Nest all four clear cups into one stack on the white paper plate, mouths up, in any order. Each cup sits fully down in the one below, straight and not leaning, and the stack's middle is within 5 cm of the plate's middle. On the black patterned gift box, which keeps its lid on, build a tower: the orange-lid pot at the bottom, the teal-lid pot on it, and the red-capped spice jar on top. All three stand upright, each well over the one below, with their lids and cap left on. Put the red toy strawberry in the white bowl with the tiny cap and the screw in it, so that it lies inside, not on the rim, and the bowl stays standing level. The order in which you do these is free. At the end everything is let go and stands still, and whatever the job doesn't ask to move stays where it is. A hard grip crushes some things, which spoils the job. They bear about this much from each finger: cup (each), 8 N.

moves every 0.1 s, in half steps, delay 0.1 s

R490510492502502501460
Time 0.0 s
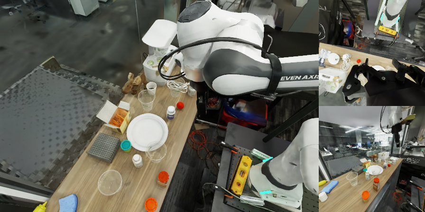C555 R542627336529596503481508402082e632547287

R477520486503502503460
R458536474504504506460
R444548465506506508460
R435556460506508508465
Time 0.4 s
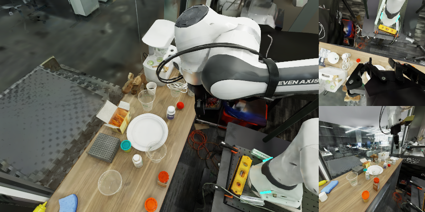C555 R539630334528596504481510402055e631547287

R432560457506510508475
R430560456505510510484
R430558456505510510493
R432558457505510510500
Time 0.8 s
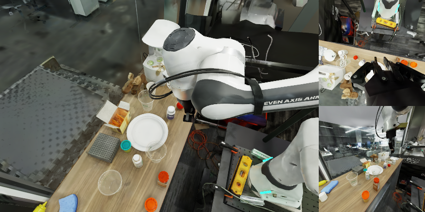C555 R530638328525597507478513403025e626547288

R432556457505510510500
R432556457505510510500
R431558459505510510500
R431558459507510511500
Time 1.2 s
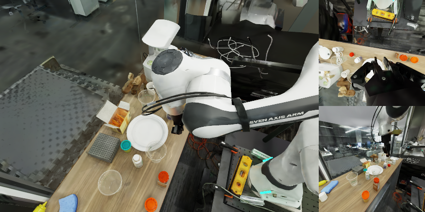C555 R521646322521597509474515405025e620547289

R433558461507510511500
R432556463508508509500
R433556466510508509500
R431554467510508509500
